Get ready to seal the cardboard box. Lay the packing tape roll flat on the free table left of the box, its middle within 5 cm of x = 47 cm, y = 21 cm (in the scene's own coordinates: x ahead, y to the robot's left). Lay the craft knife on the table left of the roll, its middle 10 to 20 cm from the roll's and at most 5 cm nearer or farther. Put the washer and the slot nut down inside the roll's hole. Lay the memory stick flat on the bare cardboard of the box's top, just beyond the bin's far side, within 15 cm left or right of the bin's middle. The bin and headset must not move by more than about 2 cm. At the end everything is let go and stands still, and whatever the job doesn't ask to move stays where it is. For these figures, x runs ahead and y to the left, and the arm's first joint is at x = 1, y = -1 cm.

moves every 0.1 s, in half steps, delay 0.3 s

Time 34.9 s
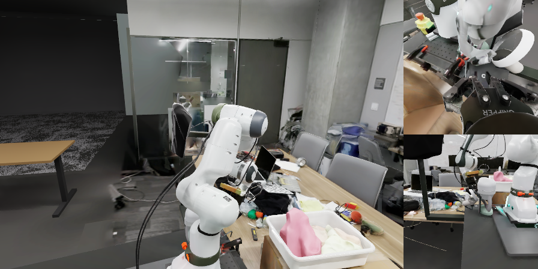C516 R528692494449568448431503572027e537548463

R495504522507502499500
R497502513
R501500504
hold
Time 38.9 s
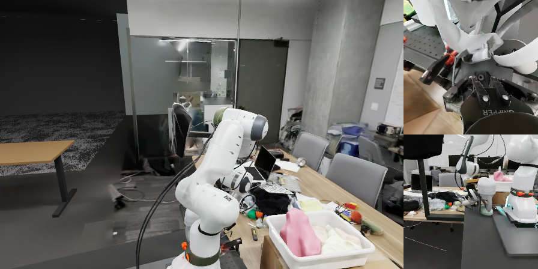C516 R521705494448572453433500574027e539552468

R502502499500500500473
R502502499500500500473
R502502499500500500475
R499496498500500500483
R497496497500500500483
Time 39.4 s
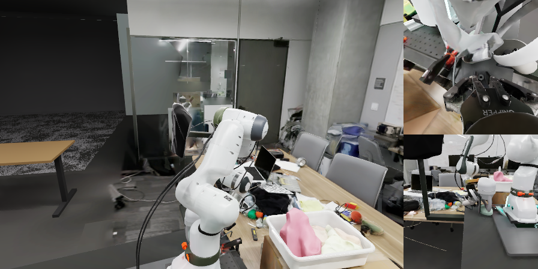C516 R521705494448572453433500574021e539552468

R497496497500500500483
R497496497
R497496497
R497496497
R497496497
R497496497
R497496497
R497496497
R497496497
R497496497
R497496497
R497496497
R505472503
R512450508
R553440524502508490490
R590436541505516483490
R633452552507524474490
R660468558506530469490
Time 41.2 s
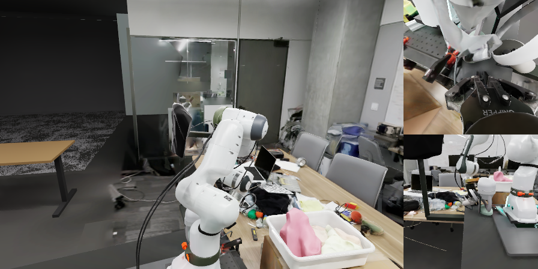C516 R522704494449572453433500574016e539552468

R672488559506534467490
R674502562507536464490
R673526561508536462490
R670546557508536460490
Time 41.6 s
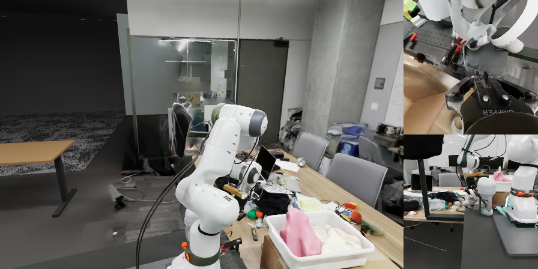C516 R540697502455581462441504580016e537547462

R664576547508536460490
R660600538508538460490
R648626527508538462490
R638642517508536462490
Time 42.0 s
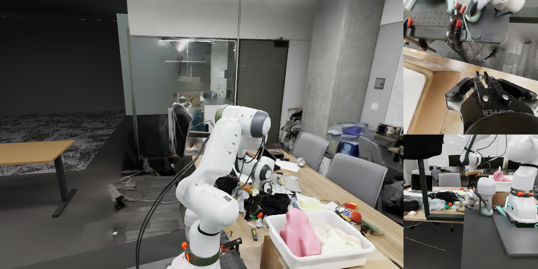C516 R566698510468591474457510590016e540549462

R617638511505530468490
R597626509504526471490
R574602509502520477490
R560580508502516483490
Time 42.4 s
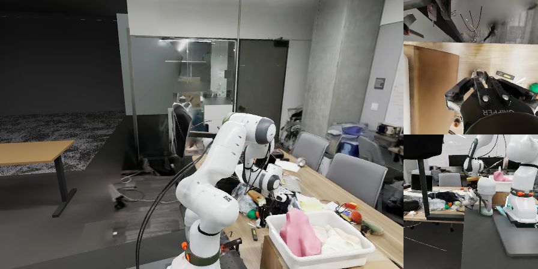C516 R587712513483597485476511596016e547557467

R542552507501512489490
R529532504499508493490
R520518502499506496490
R514514501
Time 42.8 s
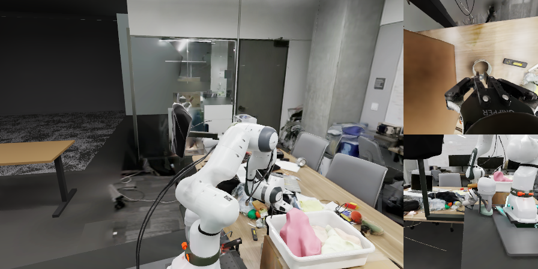C516 R597726514492599489486510598016e552567473

R513512500
R510514497
R509514498
R506512498
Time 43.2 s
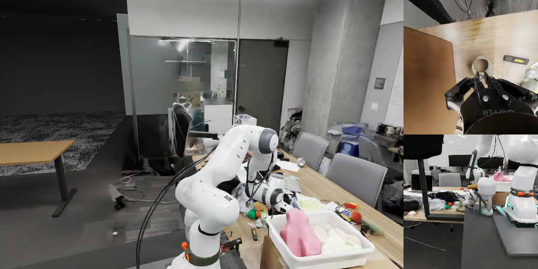C516 R599727515494599490487510599016e553569474

R503508500
R503504500
hold
hold
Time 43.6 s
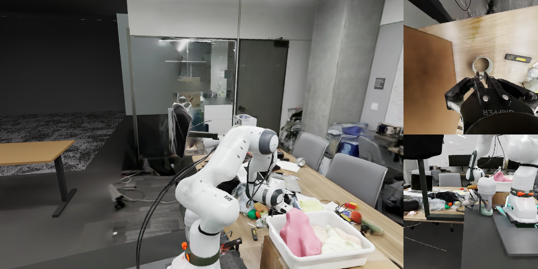C516 R600729514494599489489510599016e553571475

hold
hold
hold
hold
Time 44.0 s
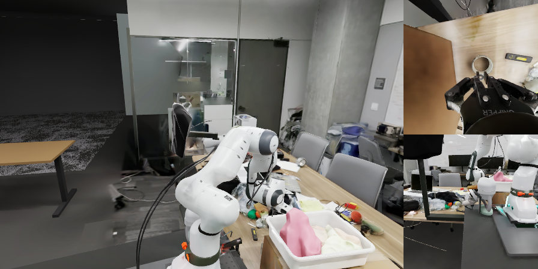C516 R600730514494599489489511599016e554572475

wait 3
R496528498
R497558497
R499556498
R501576502
R504580505
R505580506
R506566508
R506558508
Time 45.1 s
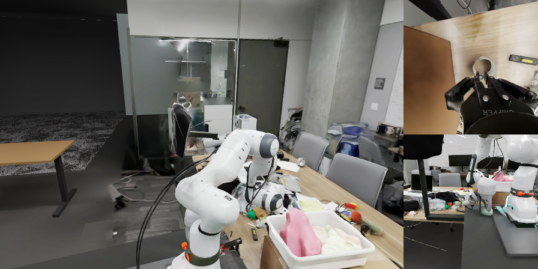C516 R599737513494599488489511599016e555576477

R508548509
R506542508
R506538508
R505532506
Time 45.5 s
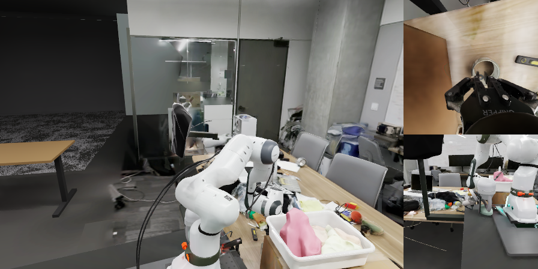C516 R599746513494599488488511599016e557584479

R502528506
R502528506
R502528506
R502528506
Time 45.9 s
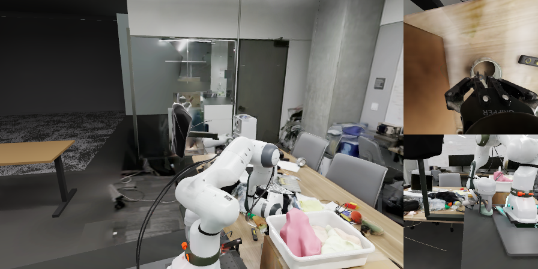C516 R600750513495599488488511599016e558588481

R501522504
R501518504
R501514504
R501510504
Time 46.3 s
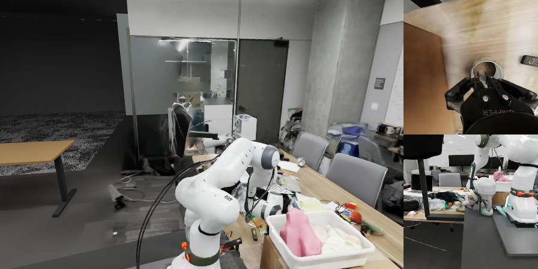C516 R600752514495599488488511599016e558590481

R501510504501502502514
R501510504501502502512
R500508503501502502512
R498508501501502502505
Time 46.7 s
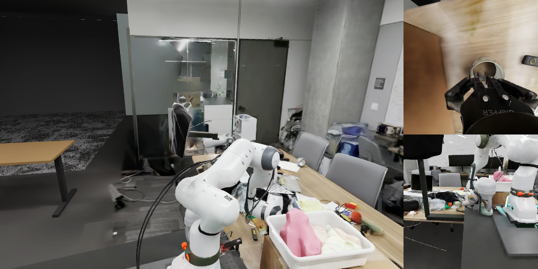C516 R600753514495599488488511599016e559591481

R498504501
hold
hold
hold
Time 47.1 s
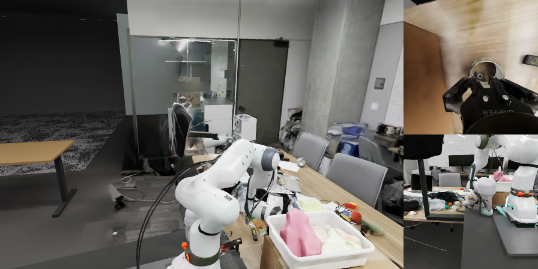C516 R600754514495599488488511599029e559592481

hold
hold
hold
R499470498
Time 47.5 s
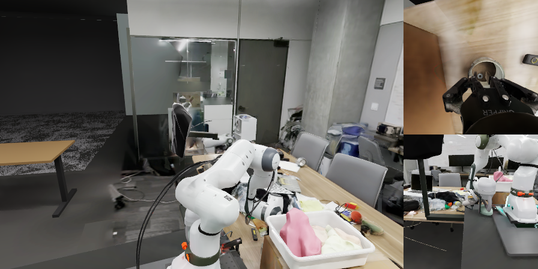C516 R600755514495599488489511599029e559592481

R499442498
R497402500
R492370493
R468344482498502507500
R446330472498506510500
